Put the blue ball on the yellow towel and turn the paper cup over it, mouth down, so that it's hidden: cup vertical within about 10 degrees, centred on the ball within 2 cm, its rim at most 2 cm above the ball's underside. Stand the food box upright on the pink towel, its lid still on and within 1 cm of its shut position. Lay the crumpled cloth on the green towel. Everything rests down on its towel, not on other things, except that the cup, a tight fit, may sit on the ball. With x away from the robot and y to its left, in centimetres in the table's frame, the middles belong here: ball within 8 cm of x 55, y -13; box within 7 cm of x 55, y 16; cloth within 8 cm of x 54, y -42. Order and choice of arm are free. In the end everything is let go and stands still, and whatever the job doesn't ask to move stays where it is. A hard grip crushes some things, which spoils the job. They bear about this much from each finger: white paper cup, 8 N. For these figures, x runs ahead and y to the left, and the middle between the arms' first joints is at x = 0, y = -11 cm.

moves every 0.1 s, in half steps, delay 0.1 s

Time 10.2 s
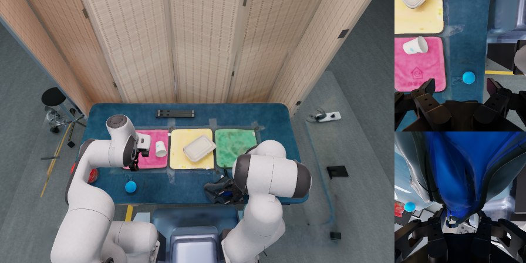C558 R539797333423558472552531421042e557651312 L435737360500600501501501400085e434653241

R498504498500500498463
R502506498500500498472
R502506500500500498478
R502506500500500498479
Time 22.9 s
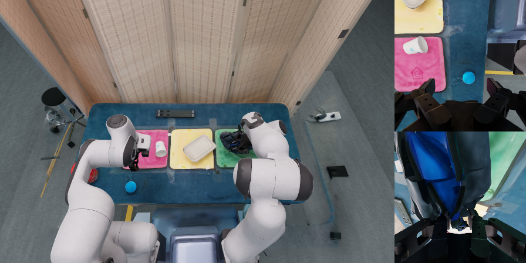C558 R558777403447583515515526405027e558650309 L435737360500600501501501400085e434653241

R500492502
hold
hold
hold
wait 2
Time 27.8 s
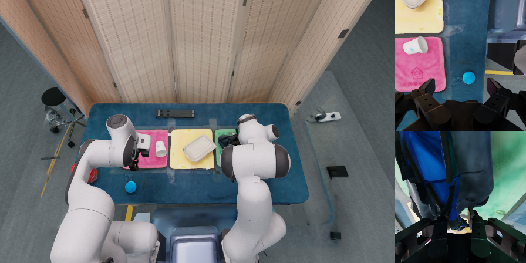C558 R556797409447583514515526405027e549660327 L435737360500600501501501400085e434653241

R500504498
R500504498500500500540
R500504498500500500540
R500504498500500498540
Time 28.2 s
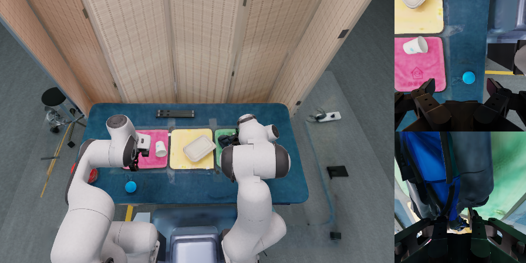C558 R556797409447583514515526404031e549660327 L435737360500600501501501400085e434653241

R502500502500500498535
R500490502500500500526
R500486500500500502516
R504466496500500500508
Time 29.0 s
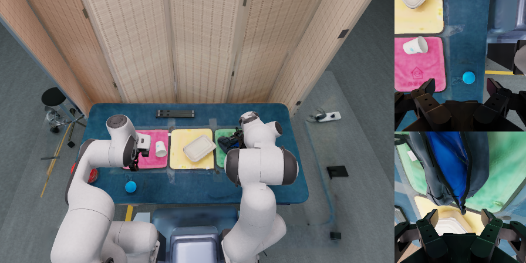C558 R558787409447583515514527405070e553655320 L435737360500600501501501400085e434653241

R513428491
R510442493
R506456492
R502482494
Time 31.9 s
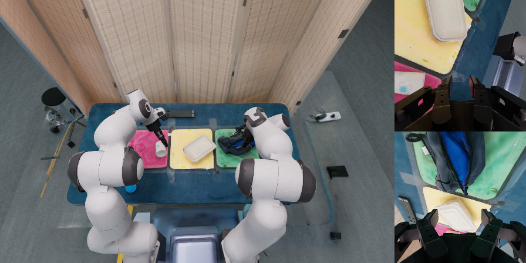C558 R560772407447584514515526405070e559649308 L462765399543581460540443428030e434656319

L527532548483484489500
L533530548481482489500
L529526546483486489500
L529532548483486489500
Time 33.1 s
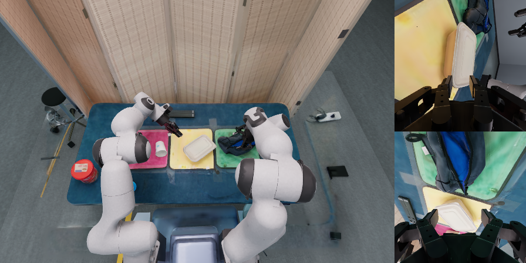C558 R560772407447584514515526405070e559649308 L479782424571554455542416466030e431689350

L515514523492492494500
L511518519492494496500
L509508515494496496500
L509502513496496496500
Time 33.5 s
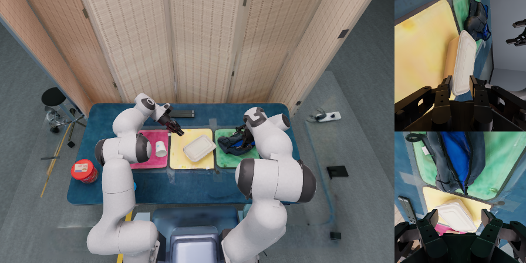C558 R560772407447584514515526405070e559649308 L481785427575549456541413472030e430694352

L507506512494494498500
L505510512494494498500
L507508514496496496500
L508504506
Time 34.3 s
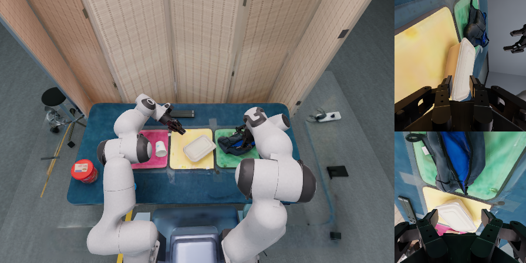C558 R560772407447584514515526405070e559649308 L483786430578546457540411477030e430698354

hold
L510510495
L521518489
L535530482500502500500
L539534482
L537530484
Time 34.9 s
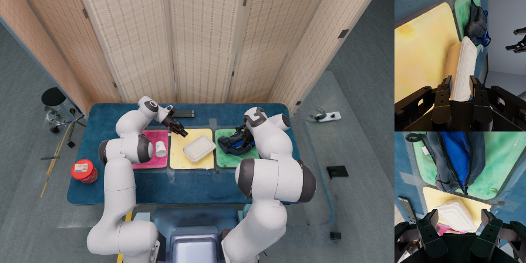C558 R560772407447584514515526405070e559649308 L488790428577545456539411477030e431699354

L518516493
L512508493
L515504491
L521508487
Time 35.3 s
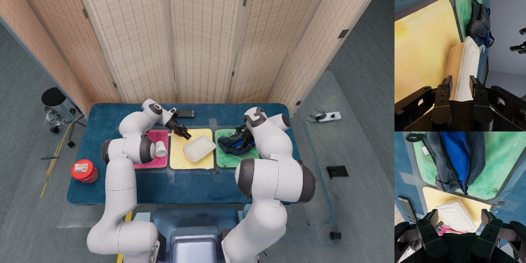C558 R560772407447584514515526405070e559649308 L492793426577545455539411477030e433699354

L519508489
L512506495
L510504495
L512506493
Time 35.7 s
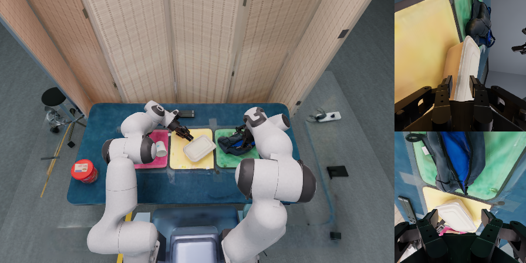C558 R560772407447584514515526405070e559649308 L496795424577545455539411477030e435698354

L514506493
L508502496
L502500498500500500470
L500500498500500500470
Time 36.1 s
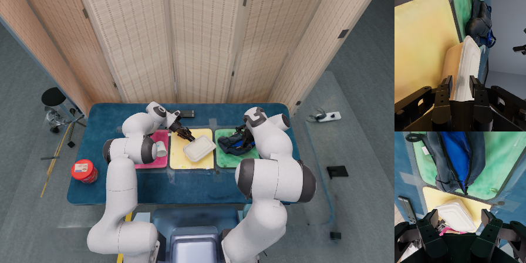C558 R560772407447584514515526405070e559649308 L498796423577545455539411477028e435698354

L500500498500500500473
L500500498500500500483
L500502500500500502490
L500502500500500502490
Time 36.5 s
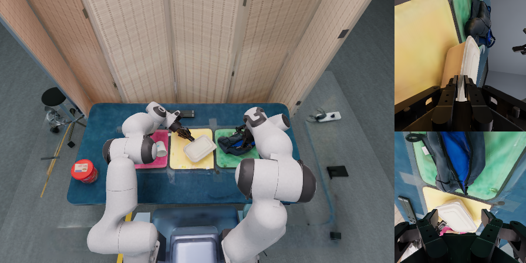C558 R560772407447584514515526405070e559649308 L498795423577545455539411478010e435698354

L500502500500500502490
L500486500
L500470500
L500442500
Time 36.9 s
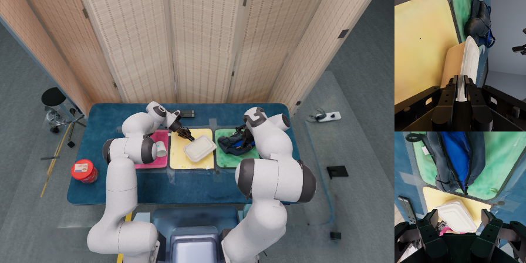C558 R560772407447584514515526405070e559649308 L498794423577545455540411478010e435696353

L498426498
L498418498498500500492
L498418496498500498494
L500420498498500498494
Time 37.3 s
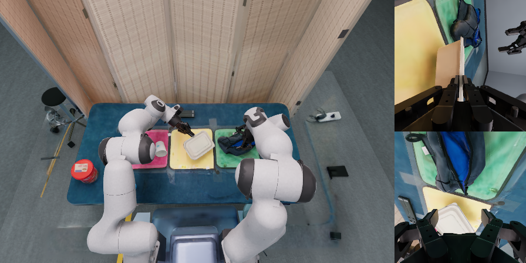C558 R560772407447584514515526405070e559649308 L498780423577546456540411477006e435688350

L502420498498500498494
L502418498
L502418498
L500436498
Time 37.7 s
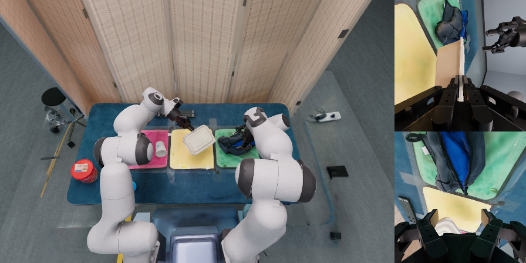C558 R560772407447584514515526405070e559649308 L498764423577546455540411477006e435681346

L500452498
L502478498
L502490498
hold
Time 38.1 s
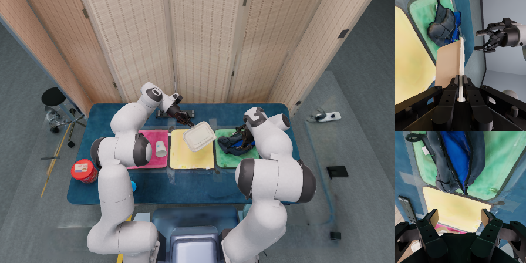C558 R560772407447584514515526405070e559649308 L498756423577546455540411477006e434678343

hold
hold
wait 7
L476500497500490500494
L452500493500482500494
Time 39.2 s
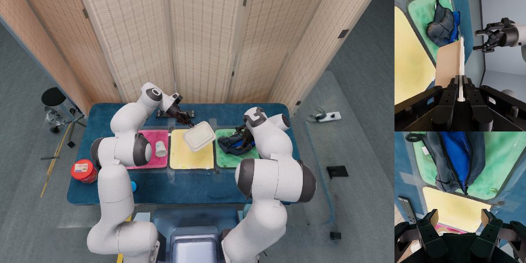C558 R560772407447584514515526405070e559649308 L498755423578545456540411479006e434677343

L429500486502474500494
L429498482502472500494
L445502485502476500494
L445504485502476500494
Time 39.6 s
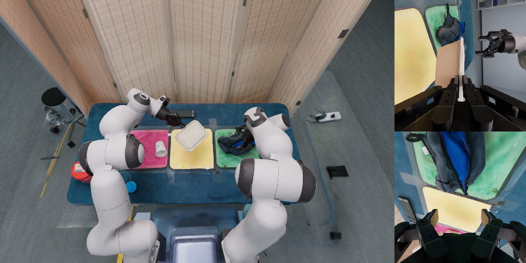C558 R560772407447584514515526405070e559649308 L485755421584545470543411486006e429669336

L439502488502474502494
L433500486502472502494
L435498482502474500494
L435500486502472500494
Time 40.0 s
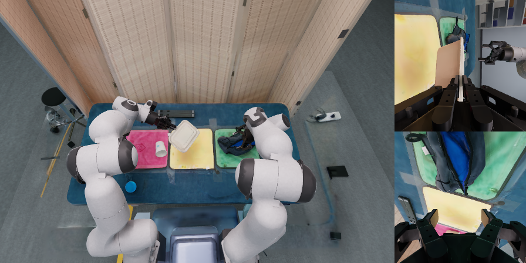C558 R560772407447584514515526405070e559649308 L472755419588545486545411494006e426662327

L437504486500474500494
L435500484500474500494
L435500486502474500494
L435500486502474502494
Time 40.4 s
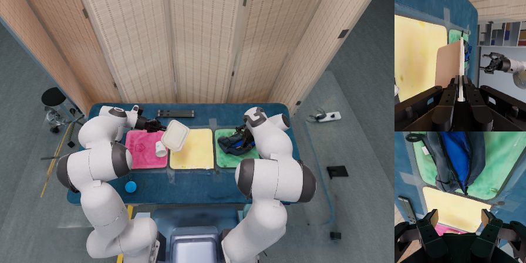C558 R560772407447584514515526405070e559649308 L458755417589545503545411503006e424657320

L435498482502474502494
L435498486502472502494
L437502486502474500494
L435502484500474500494
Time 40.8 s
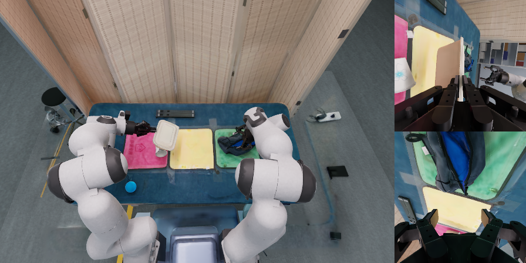C558 R560772407447584514515526405070e559649308 L444755415587546520544411511006e423653313

L433500486500472500494
L435498486502474502494
L435498484502474500494
L433500488500472500494
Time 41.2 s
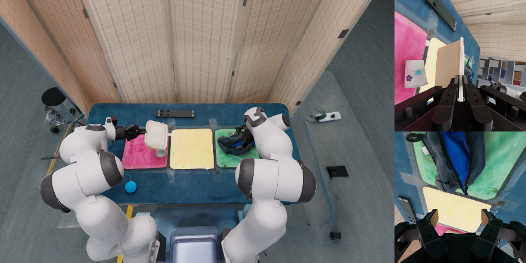C558 R560772407447584514515526405070e559649308 L430755413581545536541411519006e421651307

L435502486500474500494
L437500484502474502494
L435500486502474502494
L437502484500474502494
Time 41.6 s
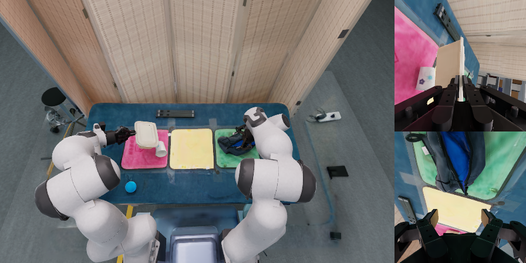C558 R560772407447584514515526405070e559649308 L415755411573545552537411527006e421649302

L439512484500476500494
L437522488500474500494
L462520492502484502494
L478536495502492502494
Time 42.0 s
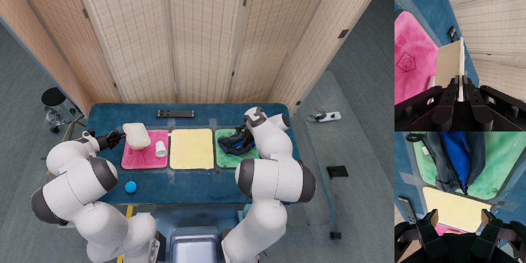C558 R560772407447584514515526405070e559649308 L402758408563546563532411533006e419649301

L486552499500494500494
L484578497
L492576498
L500550502
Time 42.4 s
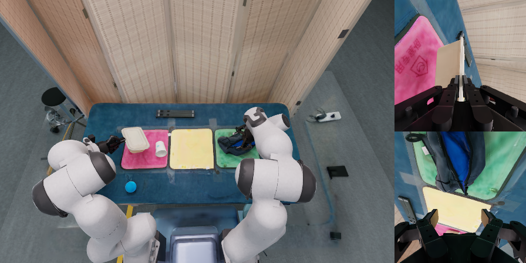C558 R560772407447584514515526405070e559649308 L399769408560546566530411534006e416652307

L500552502
L500560500
L498560500
L490548491
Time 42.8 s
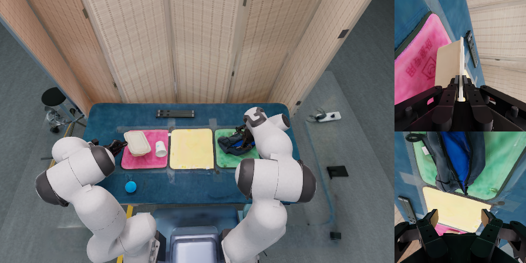C558 R560772407447584514515526405070e559649308 L400781408560546566530411534006e412656315

L483532487
L481532479
L489526485
L494528492
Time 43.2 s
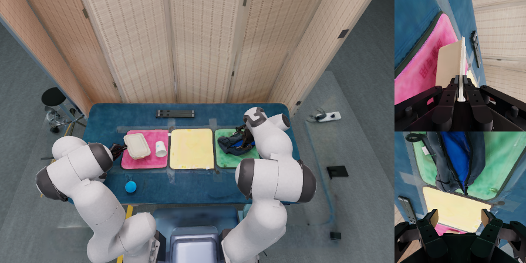C558 R560772407447584514515526405070e559649308 L397787405560544566529410533006e409660319

L500528498
L500534496
L500532496
L500524498
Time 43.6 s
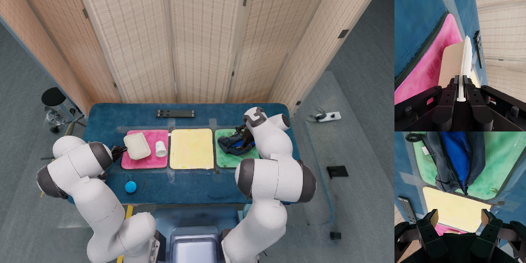C558 R560772407447584514515526405070e559649308 L397791405560544566530410533007e407662321

L498522498
L498524496
L498524496
L500516496
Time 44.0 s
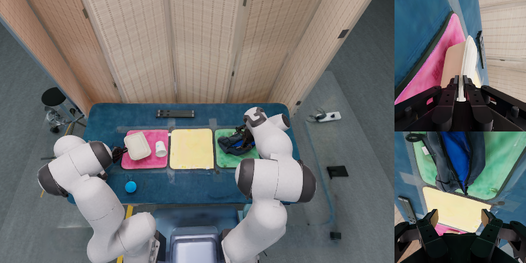C558 R560772407447584514515526405070e559649308 L396794405560545566530410533008e406664323

L502510496
L502508496
L502508496
L502508496
L502508496
L500508496
L500508496
L500506496498500502523
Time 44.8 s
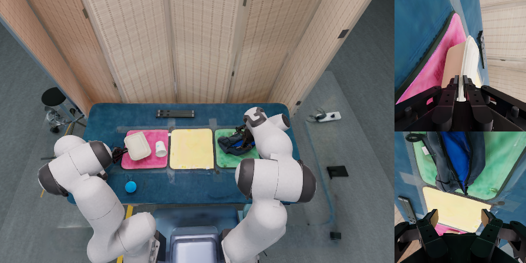C558 R560772407447584514515526405070e559649308 L396795405560545566530410533008e406665323

L500506496498500502523
L498506494498500502522
L498496496502500500514
L487484485502500500506
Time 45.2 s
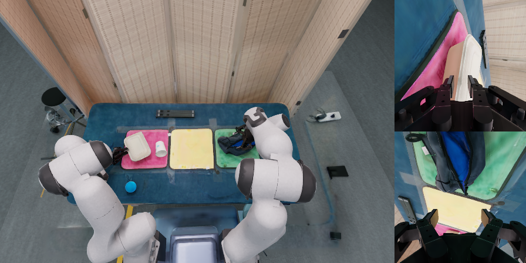C558 R560772407447584514515526405070e559649308 L396796404560546566531411534027e406664323

L480476473
L476454467
L478440467
L485428477
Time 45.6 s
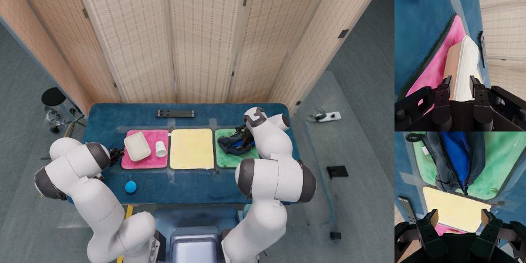C558 R560772407447584514515526405070e559649308 L392791400560546566531411533030e406661319

L491426483
L495440490
L497452490
L498478492
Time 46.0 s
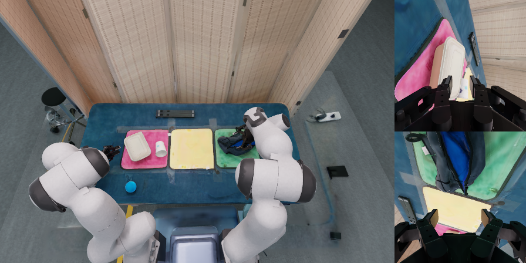C558 R560772407447584514515526405070e559649308 L390778397560546566531411533030e410655310

L500490496
hold
hold
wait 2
L503502488492500502540
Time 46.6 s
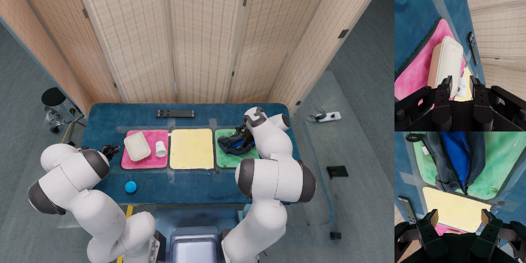C558 R560772407447584514515526405070e559649308 L390776396560546566531411533030e411654308

L507504478484500503540
L514508463473500508540
L519510455469500510540
L521514447465500510535
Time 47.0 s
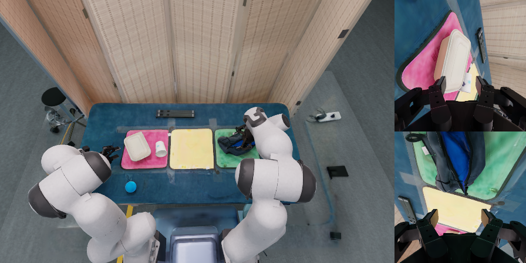C558 R560772407447584514515526405070e559649308 L392778391558556559534417545054e414651305

L521512447463500510527
L519512447463500510518
L519510451463500510510
L521514449463502510500
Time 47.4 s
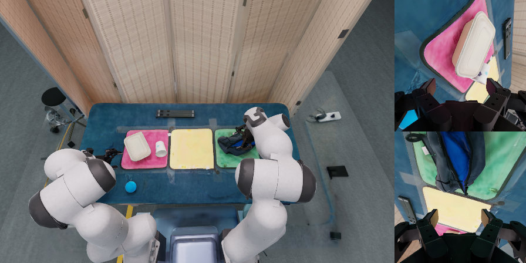C558 R560772407447584514515526405070e559649308 L396781381554573542539434565084e420648297

L519514447463502512500
L519512447465500512500
L519510447465500510500
L519512447463500510500
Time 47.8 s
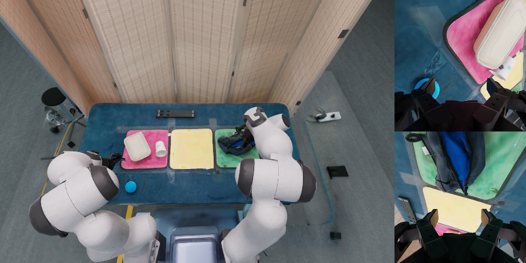C558 R560772407447584514515526405070e559649308 L400784370549585521543456579085e423646292

L519512449463500510500
L512506471480500507500
L510504473482500505500
L508506470480500507500
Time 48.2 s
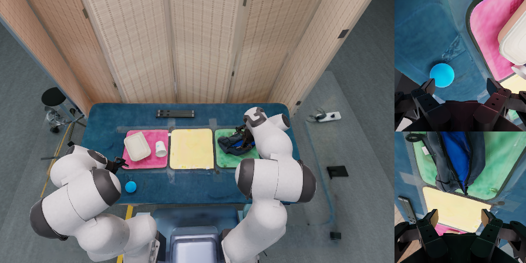C558 R560772407447584514515526405070e559649308 L403786361544590503545475586085e425646290

L512508467476502507500
L507502484488500503500
L505502486490500503500
L505502486490500503500
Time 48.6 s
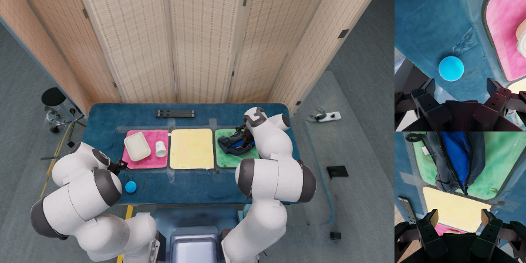C558 R560772407447584514515526405070e559649308 L405787356541591491546488588085e425646291

L507504482490502503500
L507504486492500504500
L505504486490500503500
L507502486490500503500
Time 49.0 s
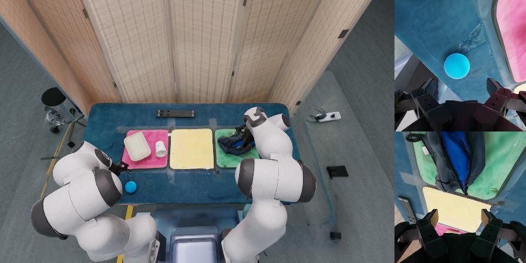C558 R560772407447584514515526405070e559649308 L406788353539591485546495589085e425646291

L505502488490500501500
L502502494
hold
hold
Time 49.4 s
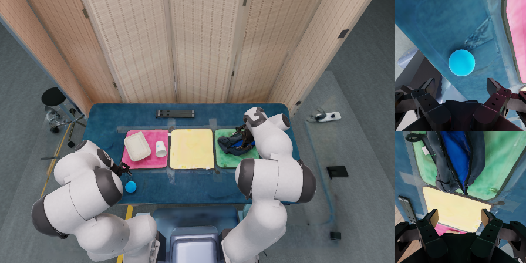C558 R560772407447584514515526405070e559649308 L407788351538590480546500589085e425646291

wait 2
L502516500
L506532498
L510554499
L514558499502500502500
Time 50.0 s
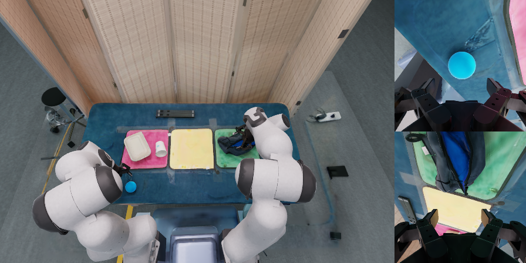C558 R560772407447584514515526405070e559649308 L407792351538590479546501589085e425647295

L510550501
L508538498
L506530498
L504526498
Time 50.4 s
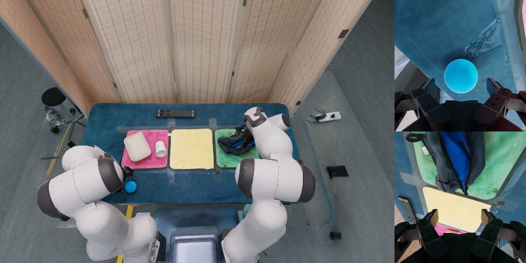C558 R560772407447584514515526405070e559649308 L409802350537591480546501589085e423649302

L506522500
L504516500
L504516500
L502516500
